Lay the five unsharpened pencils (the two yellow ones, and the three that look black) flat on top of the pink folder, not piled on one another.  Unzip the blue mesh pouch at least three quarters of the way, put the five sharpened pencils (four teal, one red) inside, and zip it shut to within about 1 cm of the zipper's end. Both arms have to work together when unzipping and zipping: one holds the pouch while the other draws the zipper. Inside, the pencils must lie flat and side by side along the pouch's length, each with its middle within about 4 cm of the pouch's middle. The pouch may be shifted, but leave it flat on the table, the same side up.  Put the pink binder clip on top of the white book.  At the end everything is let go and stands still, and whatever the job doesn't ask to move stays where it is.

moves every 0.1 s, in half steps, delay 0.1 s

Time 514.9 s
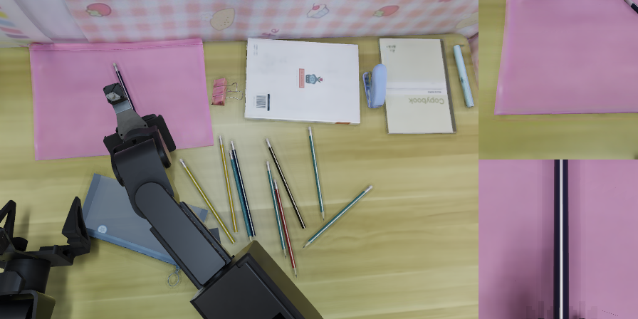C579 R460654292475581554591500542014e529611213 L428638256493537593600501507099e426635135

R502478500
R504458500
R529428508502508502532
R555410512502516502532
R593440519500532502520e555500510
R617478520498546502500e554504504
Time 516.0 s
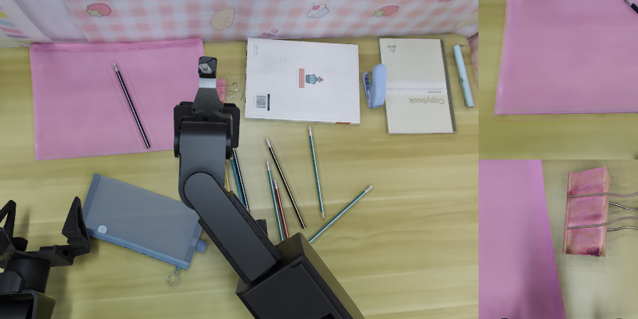C579 R494645297501586552600500499045e542612214 L428638256493537593600501507099e426635135

R503516492
R498508494
R498508494
R498508494
R496506494
R496502496
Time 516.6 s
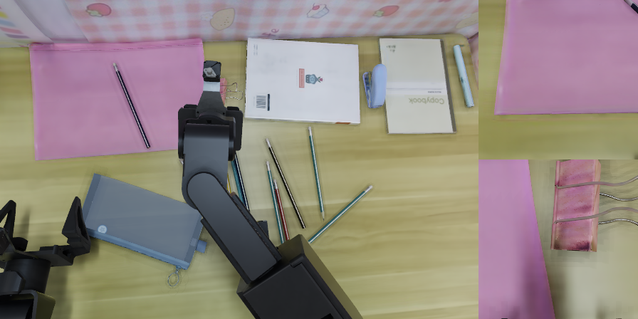C579 R495647296502586550600500497045e542613214 L428638256493537593600501507099e426635135

hold
hold
R501504512500502500495
R504508522500506500495
R508512529498508500494
R498504534500506502500
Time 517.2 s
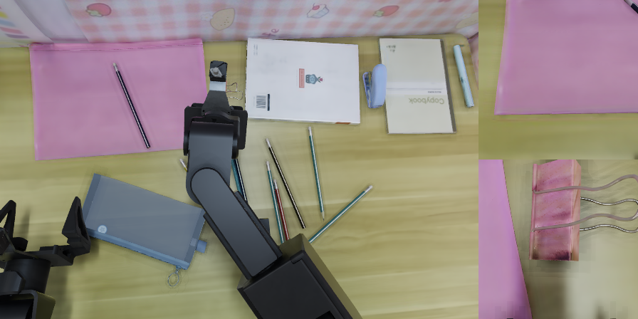C579 R498650298504586550600499494040e542613214 L428638256493537593600501507099e426635135

R498502534
R498506528498504502500
R497502516
R490496505e497484514
R487498507e497484516
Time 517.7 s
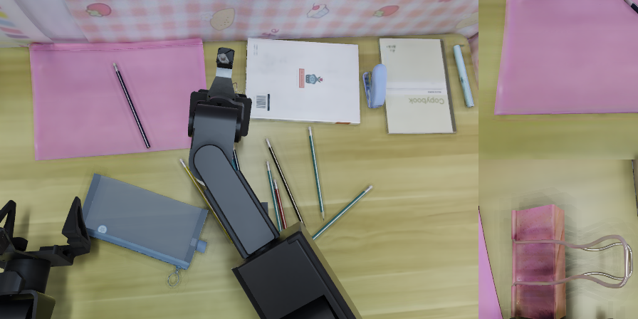C579 R500652304505587549599500489038e539609218 L428638256493537593600501507099e426635135

R497500520
R499508520
R501512518
R499506510498500500495
R500500504498500500495
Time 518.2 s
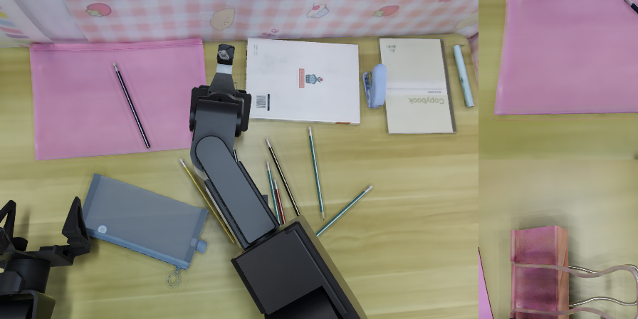C579 R500654307506586551599499490037e539606220 L428638256493537593600501507099e426635135

R508500503500500500495
R514500501
R516496501e526496506
R526498502e532496504
R534494504502498494500
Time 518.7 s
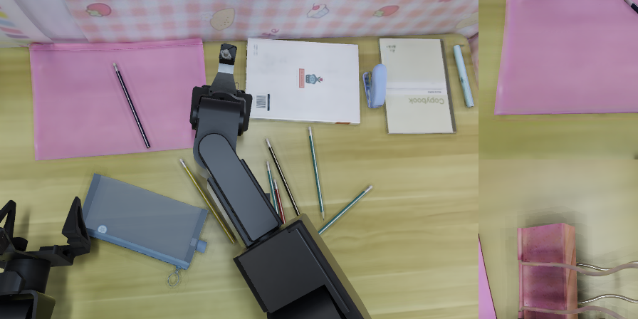C579 R501654307504587549599502489031e540606221 L428638256493537593600501507099e426635135

R526496502
R514498501
R508500499
R502502500500498498510
R494504502502498498510
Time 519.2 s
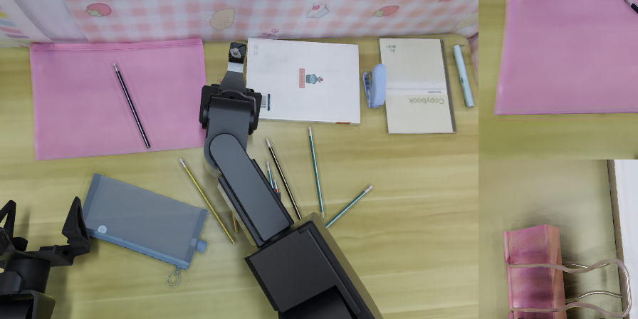C579 R504654307504587550599501489032e543606221 L428638256493537593600501507099e426635135

R490504501500500498506
R484506499
R484508499
R488512497
R492508499
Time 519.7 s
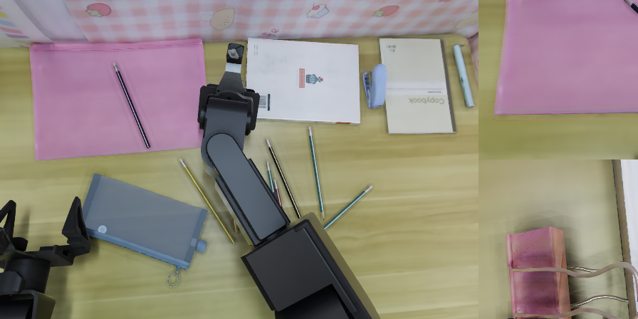C579 R504655308505586551599500489039e542606221 L428638256493537593600501507099e426635135

R494506498
R494506498
R494506498
R496506496
R496506496
R496504498
R496504498
R498504498
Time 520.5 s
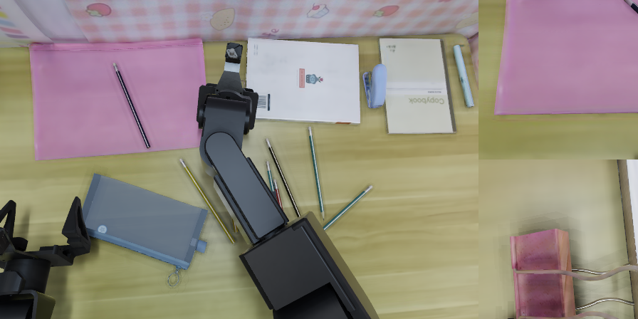C579 R503656308506587550599500489039e541605221 L428638256493537593600501507099e426635135

hold
R498496500
R498496500
R498496502
hold
R500498504
R500498506
R500498506
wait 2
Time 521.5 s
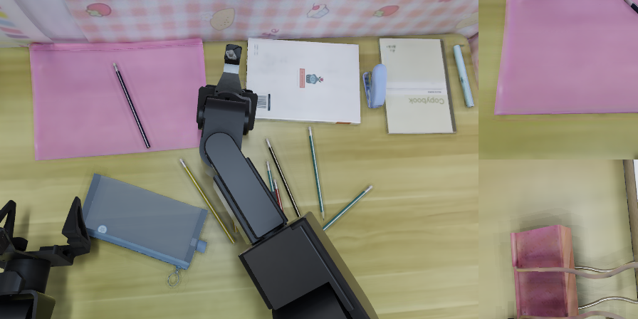C579 R503656308505586550599500490039e541605221 L428638256493537593600501507099e426635135

hold
R500500502500500500495
R500500500500500500495
R500500500500500500492
R502500502500500500492
R502500500500500500492
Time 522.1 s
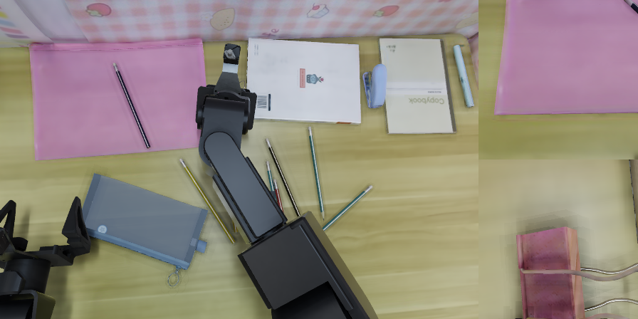C579 R502656308505586550600500490031e541605221 L428638256493537593600501507099e426635135

R504500500500500500492
R502500500500500500495
R502498502500500500495
R502474502500500500506
R502450500
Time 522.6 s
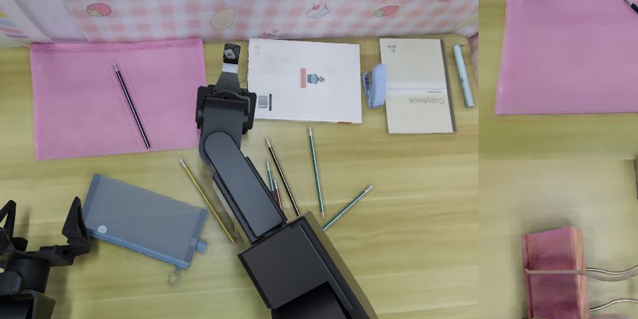C579 R502656308505587549599500490028e541605222 L428638256493537593600501507099e426635135

R498438506
R505434514510498499500
R509456515508500499500
R507474511506500498500
R506486506
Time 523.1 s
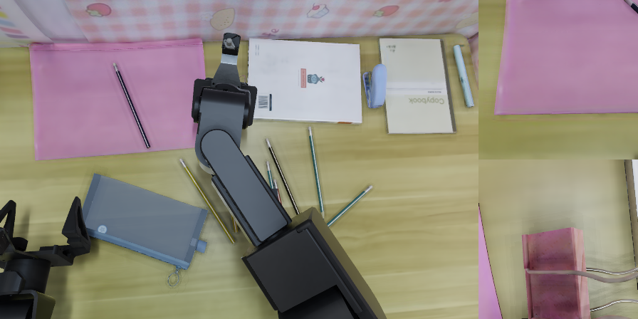C579 R501648307504588548599501490028e542604222 L428638256493537593600501507099e426635135

R506488506
R505488508
R506488506
R506490506
R504492504
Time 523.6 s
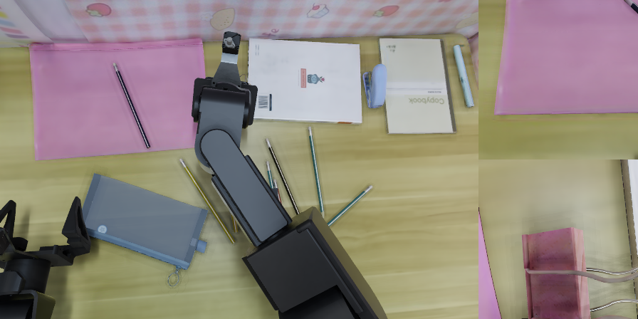C579 R502647307504587549599501490028e543604222 L428638256493537593600501507099e426635135

R502496502
hold
hold
R526498502500496500500
R552498504500490500500
R598498505500488500500
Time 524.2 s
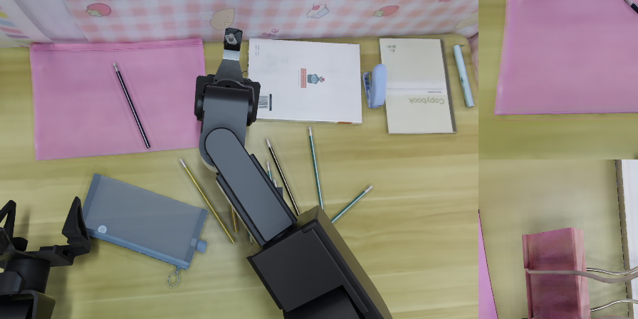C579 R504644309503586550600500493028e546603222 L428638256493537593600501507099e426635135

R622506499498486502500
R621508497498486502500
R606502500500490502500
R562512500500494502500
R530530498500496504500
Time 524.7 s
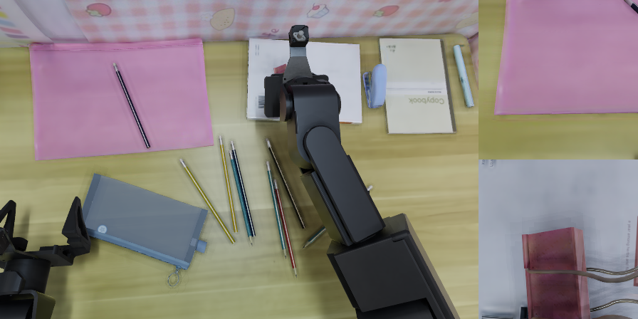C579 R531644310499586551600498506028e568604219 L428638256493537593600501507099e426635135

R507548490
R505558488494502502500
R501544490494504502500
R497524490494502504500
R488514493
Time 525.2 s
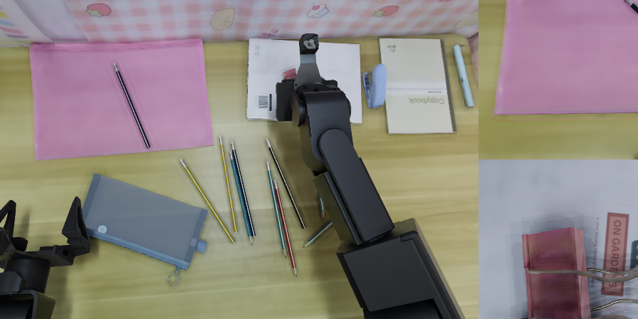C579 R535650311498586552600497508028e571604217 L428638256493537593600501507099e426635135

R488512493
R490512493
R490512493
R490512493
R490508495
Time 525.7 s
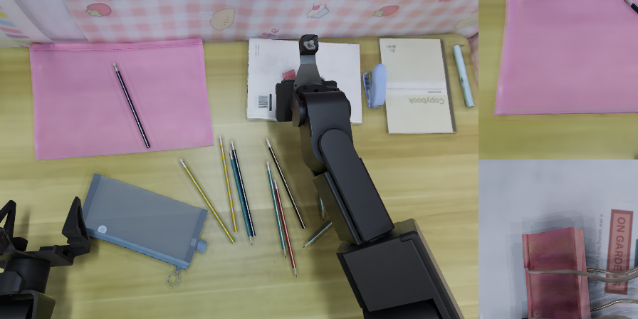C579 R534650310497586551600499508028e571604217 L428638256493537593600501507099e426635135

R492504497
hold
hold
hold
R500500500500500500516
